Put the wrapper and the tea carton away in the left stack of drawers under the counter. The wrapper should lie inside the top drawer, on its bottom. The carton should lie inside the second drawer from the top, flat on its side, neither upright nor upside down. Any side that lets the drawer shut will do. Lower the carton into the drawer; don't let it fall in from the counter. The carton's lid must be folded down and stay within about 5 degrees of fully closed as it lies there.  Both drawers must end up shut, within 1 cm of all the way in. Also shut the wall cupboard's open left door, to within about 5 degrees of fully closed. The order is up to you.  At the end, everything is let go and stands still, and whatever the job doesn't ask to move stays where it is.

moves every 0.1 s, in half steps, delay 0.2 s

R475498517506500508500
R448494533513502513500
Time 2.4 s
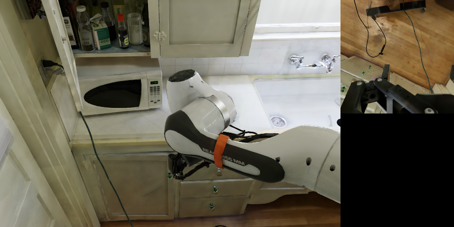C544 R519680370514598488412507453088e593607294

R429492546515502519500
R417492549517504521493
R409488551517506521493
R405486552515506523495
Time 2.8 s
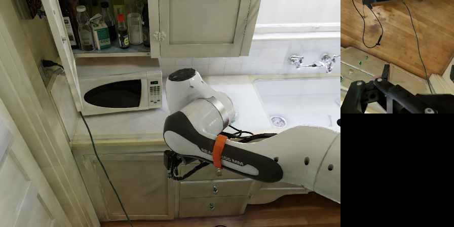C544 R511680376507600496412504453086e592607295

R403486552515506523500
R401486552515506523500
R401486552515506523500
R401486552515506523493
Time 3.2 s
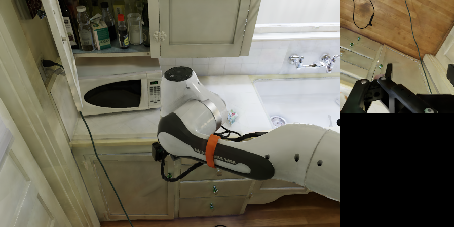C544 R499678384495600506411499455081e590606297

R403486552515506523493
R403486552515506523495
R405486554515506523500
R405486556515506523500
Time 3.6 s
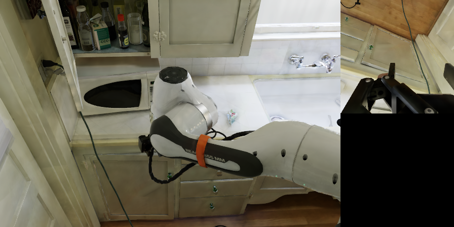C544 R486677392483597516411492455074e586606301

R407486557517506523500
R407486559517506521493
R407486559519506521493
R407486561519506521495
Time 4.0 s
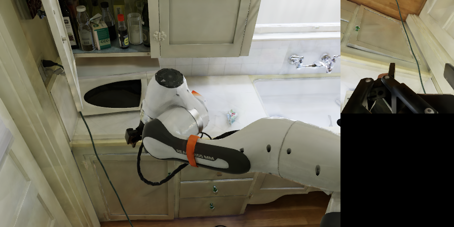C544 R473675400472593525412485456072e582606306

R407488561519506521500
R408488563519506521500
R406488564519504521500
R406486564517504521493
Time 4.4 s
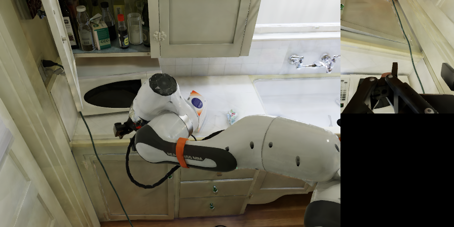C544 R460674408462586535413479456067e577607312

R406486564517504523493
R404486566517506523495
R404486566519506523500
R402488564519504523500
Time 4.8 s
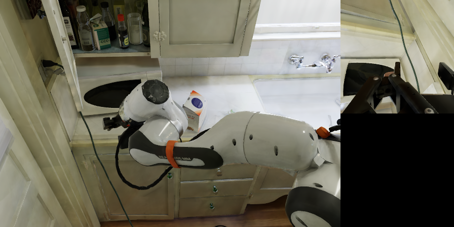C544 R448672416453577544415474455060e572609319

R405488560517504521500
R427490548511502517500
R435488546511502515493
R442486541511502513493
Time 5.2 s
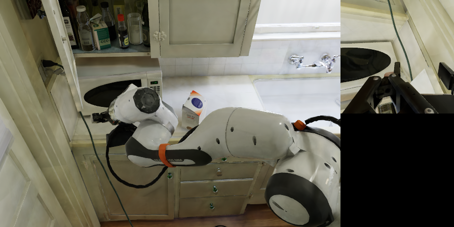C544 R436671423447568551417470453060e566613327

R448486537511504511495
R452488533509504512500
R458490528509502510500
R463490526507502510500
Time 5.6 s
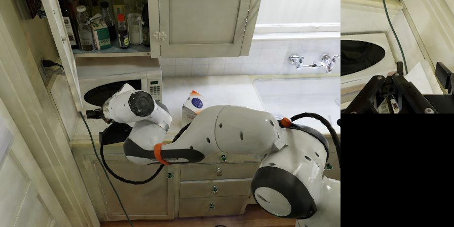C544 R430670427444562554418467453053e561616331

R467490526506502508500
R469490524506502508500
R471490522506502506500
R471492522506502506500
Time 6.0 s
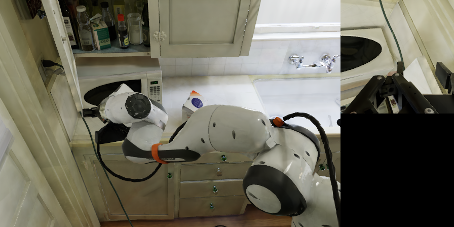C544 R427670430442559556419466452053e559618333

R477492517504502506500
R481492515504500504500
R485492513
R489492511
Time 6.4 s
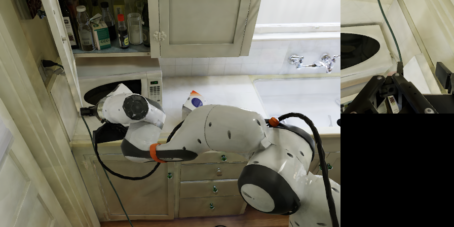C544 R425670431441558557419465452053e557619334

R489492511
R490494509
R490496509
R492498506
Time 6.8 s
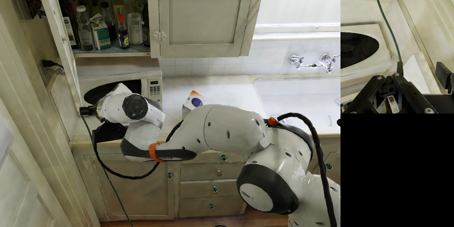C544 R424669432441557557420465452053e556619335

R496498504
hold
hold
hold
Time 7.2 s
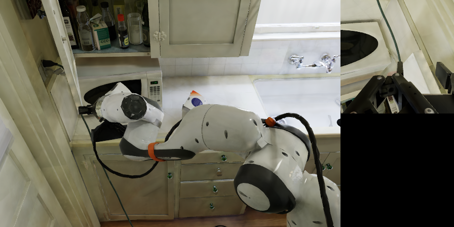C544 R423669433441556558420465451053e556620336

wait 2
R476516501488510509500
R452530505479520517500
R430542510469526522500
R419550519465530524500
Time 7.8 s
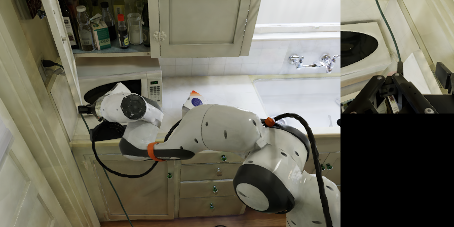C544 R421670432440556558420460456053e553622336

R426546534463532524500
R439540548463534524500
R455530559461534524500
R468524566461536524500
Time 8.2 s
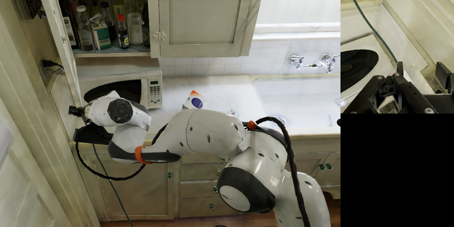C544 R411677434441558556421444476053e546628340

R506516564469530516500
R540512562477522509500
R545508545484514505500
R567506542486512501500
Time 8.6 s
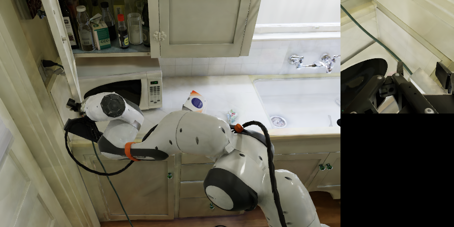C544 R409680443443560556425434495053e542634344

R582506537486510499500
R573506522486508499500
R583504519488506497500
R589502515488504497500
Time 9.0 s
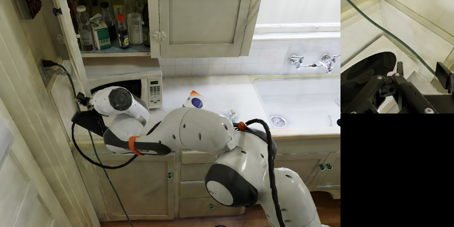C544 R417680451446561558426432502053e544633346

R589502513488502497500
R593502519490502497500
R597504522490502495500
R598504524490504495500
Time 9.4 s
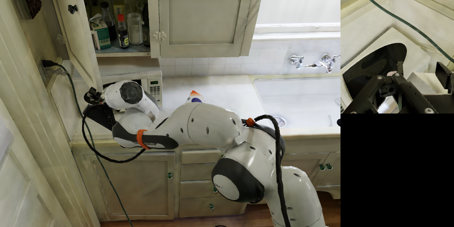C544 R428680457449563559426433507053e548631347

R579504513492502496500
R575504516492502496500
R575504520492502496500
R580504529492502496500
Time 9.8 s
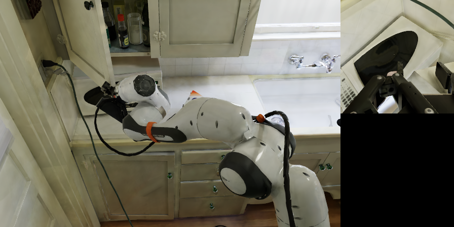C544 R439680465452564560426434511053e553629348

R567504520492500496500
R570504526494502496500
R568506532494504496500
R570506540494504496500
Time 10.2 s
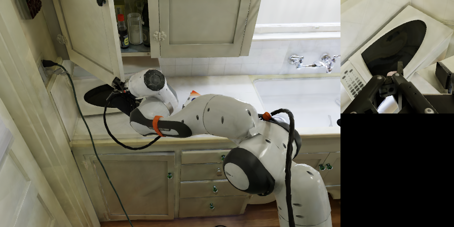C544 R448680472454564561426434514053e556628350

R558506529492504498500
R556506539494504498500
R553508549496504500500
R552508563498504500500
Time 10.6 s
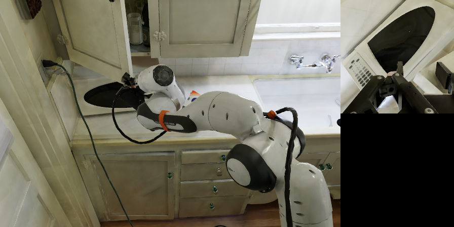C544 R457680479457565563427434518053e558628352

R539508554
R536508564502502504500
R534508572504502506500
R535508584506504508500
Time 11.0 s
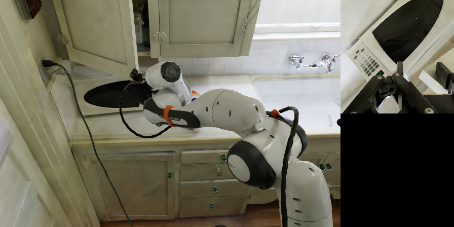C544 R465681488459564565428434520053e559630355

R528508570504502506500
R528508576508502508500
R527506583513504509500
R529506588515504511500
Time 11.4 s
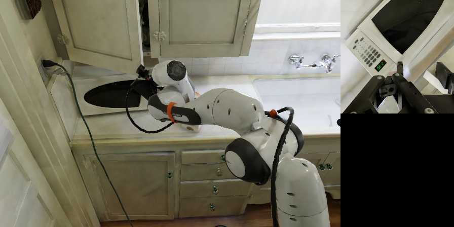C544 R470682498460560569430431519053e559635359

R532510596519506513500
R534510602523508515500
R532510596523508515500
R525510591521508515500
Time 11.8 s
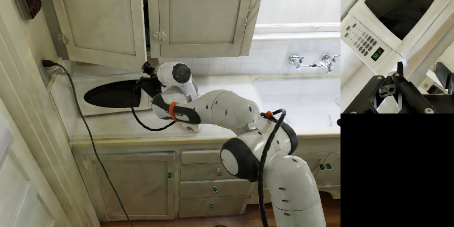C544 R474682509459552575434426515053e558642365

R519506581519508513500
R512500571517508513500
R510498562515508513500
R507496550511506511500
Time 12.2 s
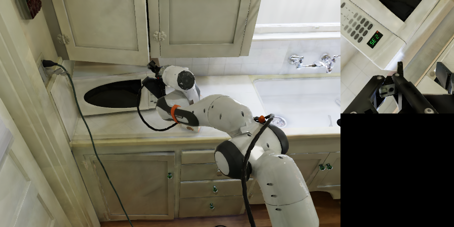C544 R478685520460542582437423509053e557652371

R502494542507504510500
R500492538502504508500
R502492536500504508500
R504496536498504506500
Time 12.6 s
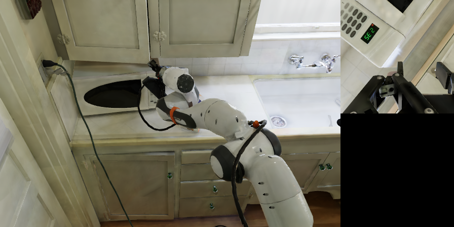C544 R477684525460536584439421505053e555661374

R504500536496504506500
R504502534496504504500
R508502530496502504500
R511502523496502504500
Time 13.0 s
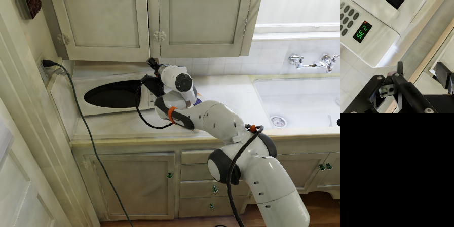C544 R476684528460535585440420505053e554667376

R515504519496502504500
R519504517494502502500
R519504515494502502500
R521504515494502502500
